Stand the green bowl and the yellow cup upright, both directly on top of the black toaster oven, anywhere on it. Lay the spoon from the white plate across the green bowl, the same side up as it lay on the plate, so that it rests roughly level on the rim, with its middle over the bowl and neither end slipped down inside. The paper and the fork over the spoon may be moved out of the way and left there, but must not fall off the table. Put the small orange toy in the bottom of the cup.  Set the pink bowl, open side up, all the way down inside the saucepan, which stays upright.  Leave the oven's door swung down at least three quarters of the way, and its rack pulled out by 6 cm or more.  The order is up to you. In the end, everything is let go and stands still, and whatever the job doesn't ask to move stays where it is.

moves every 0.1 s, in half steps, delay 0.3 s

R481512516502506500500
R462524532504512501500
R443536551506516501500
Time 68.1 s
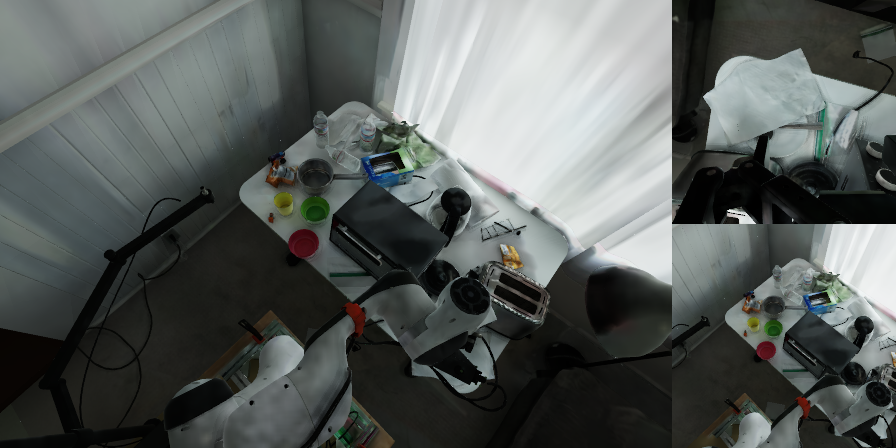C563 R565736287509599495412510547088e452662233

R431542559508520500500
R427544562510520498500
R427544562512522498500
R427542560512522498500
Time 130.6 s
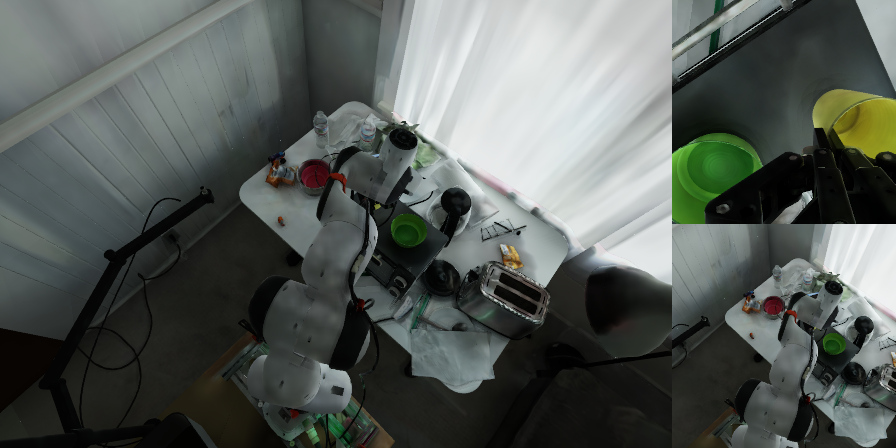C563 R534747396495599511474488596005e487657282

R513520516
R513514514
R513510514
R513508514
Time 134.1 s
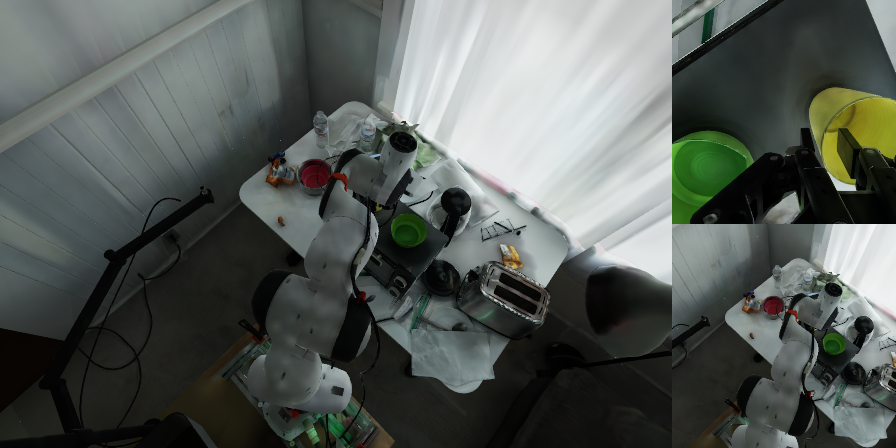C563 R536751398496599512474488596026e487658285

R418452507492468491500
R414470509492464489500
R417484511492462489500
R422502510492460489500
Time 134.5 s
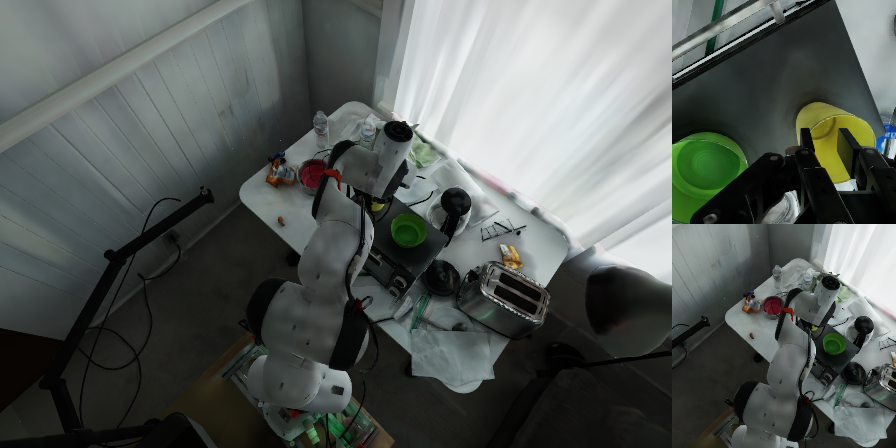C563 R528741398494599511465488593026e486657281

R427516511492460489500
R433532512492462489505
R435548511492462489505
R437558513492464491506
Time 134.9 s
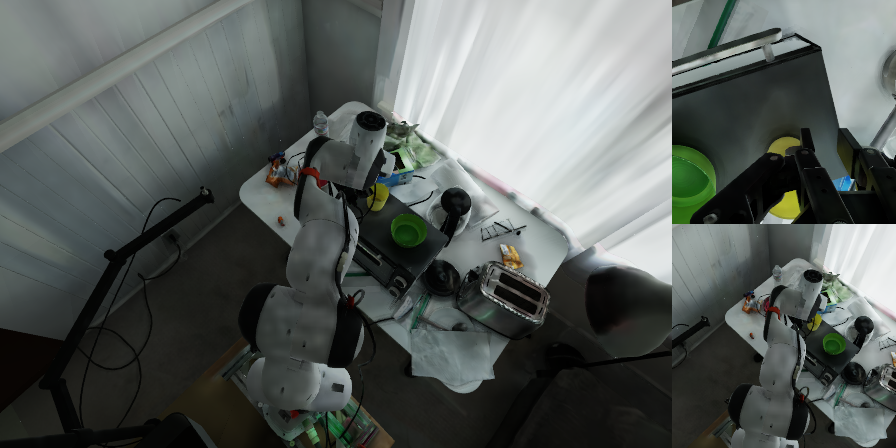C563 R513740400495600507448491585026e483657281

R438562517494464491500
R439562523496464491500
R440560525496462491500
R438560527498462490500
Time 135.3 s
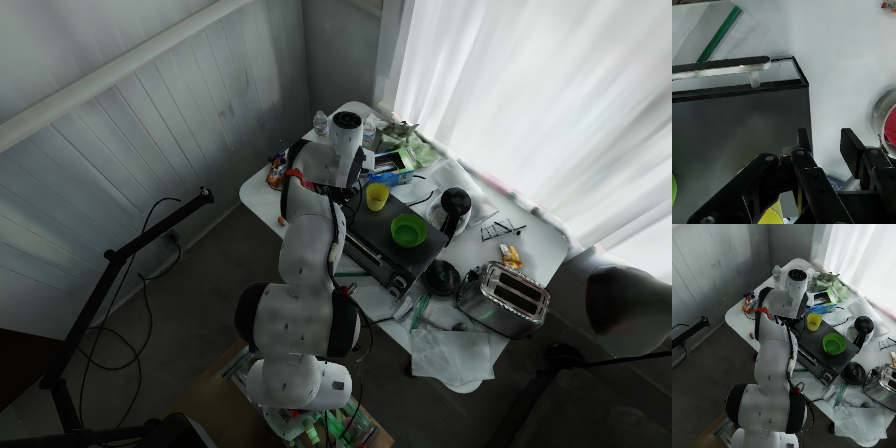C563 R500746401496600502432496574032e482657283

R439560529498462492500
R441562531498462492506
R441564531498464492506
R441564532498464492507
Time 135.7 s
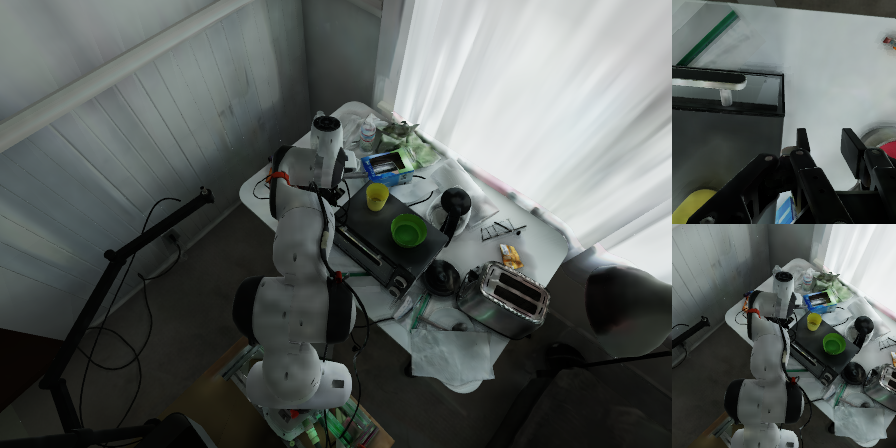C563 R489754402497600497420499560032e480659288

R442566534499462494500
R442566536499462494500
R443566540499462494500
R444566544497462495500
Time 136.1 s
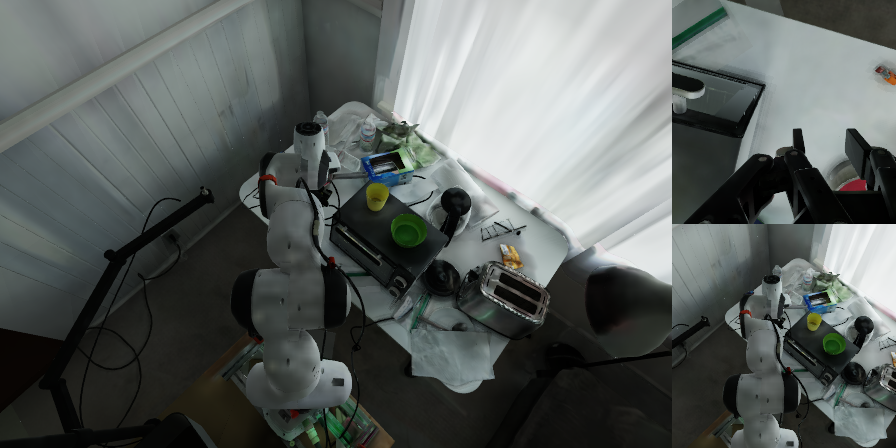C563 R478764404498600494410501544040e478661293

R442566547497462496500
R445568548497462496500
R445570548499462496500
R445572550499462496500
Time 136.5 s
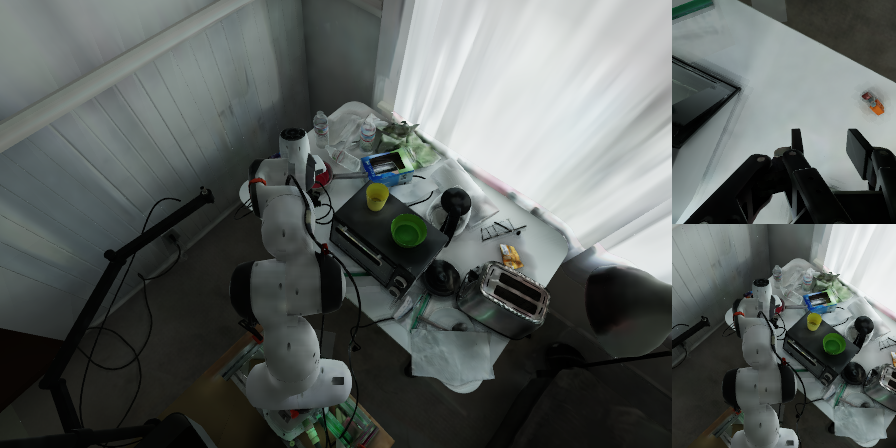C563 R467774405499600490404502526041e476664300

R445574550499462496500
R445574550498462498500
R445576552498462498500
R449572551498466498500
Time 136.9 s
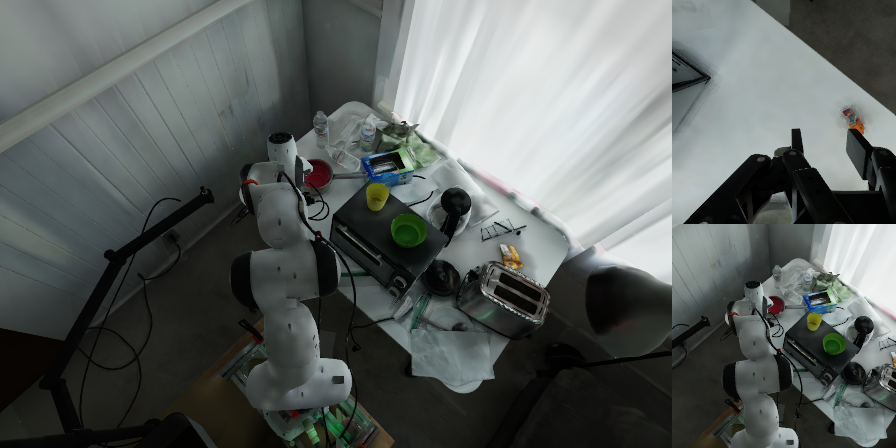C563 R458784408501599487400502508041e473669308

R455566548500470498500
R462556545500474498500
R477538539502482498500
R483530536502484498500
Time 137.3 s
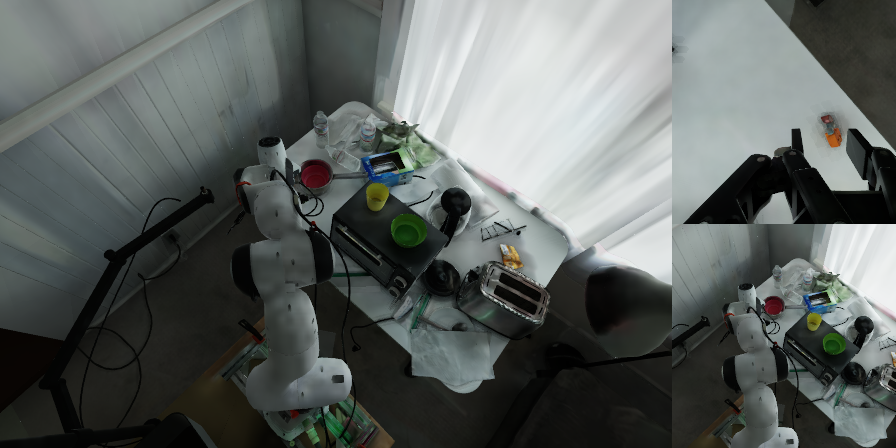C563 R449794411502599484400500490041e471676316

R486524533502486498500
R488522529502486498500
R489522527501488496500
R491520524501488496500
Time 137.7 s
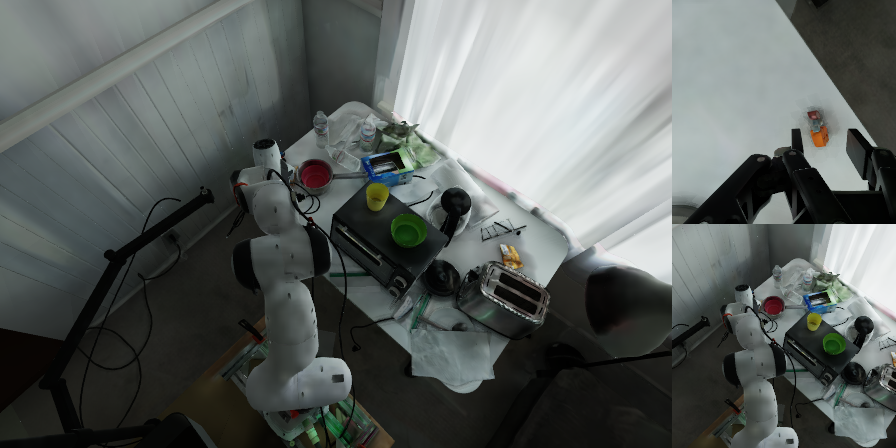C563 R444801414502598482402498481041e469681321

R491520524501490496500
R490518522501490496500
R490518522501490496500
R494514520501492496500
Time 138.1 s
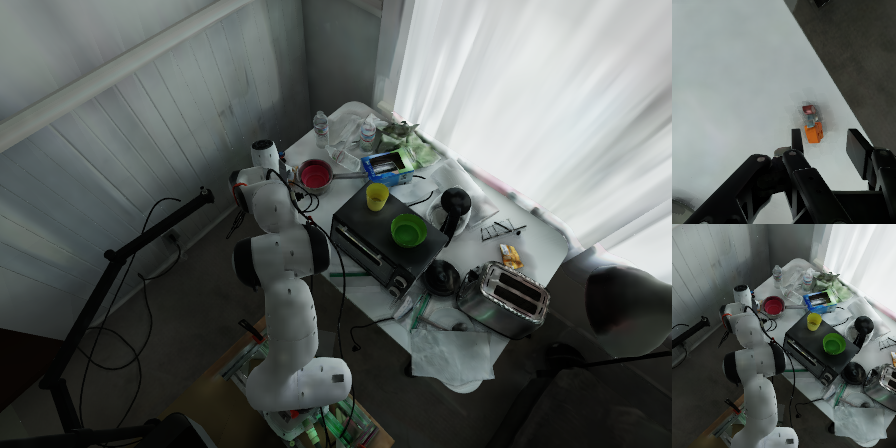C563 R442803415502598482403498476041e468684323

R498510519501494496500
R501506516501496494500
R503504516501496494500
R503502516501496494500
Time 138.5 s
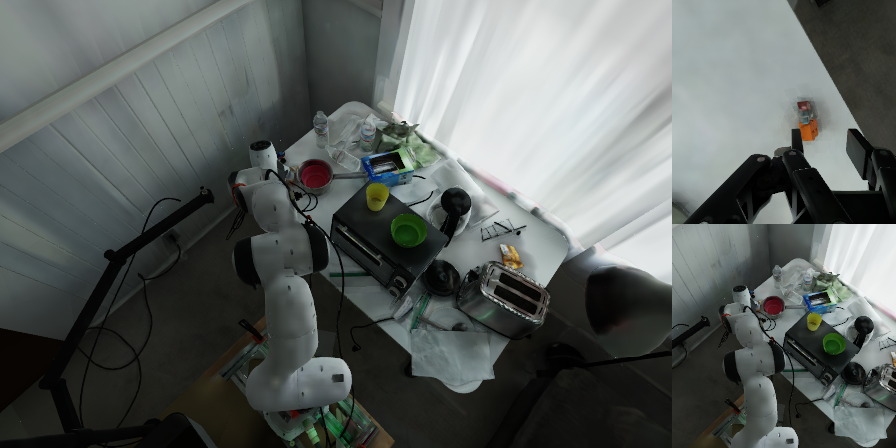C563 R440805416502598482404497473041e468686324

R505502513501498494500
R502502512
R502502508
R501502504
